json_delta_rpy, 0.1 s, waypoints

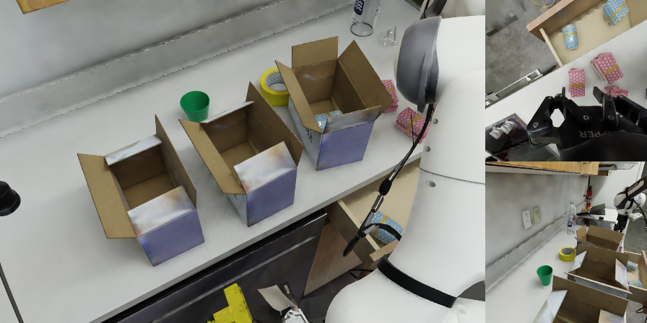R 592 -404 278, 0 0 -100, 17 99 0, 69. Camera -76 219 1060, 59 -7 -81, -17 -98 -4

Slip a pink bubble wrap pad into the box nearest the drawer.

{"arm": {"position": {"x": -0.2, "y": 1.2, "z": -33.3}, "rotation": {"roll": -0.1, "pitch": 0.1, "yaw": -0.6}, "grip": 0.78}}
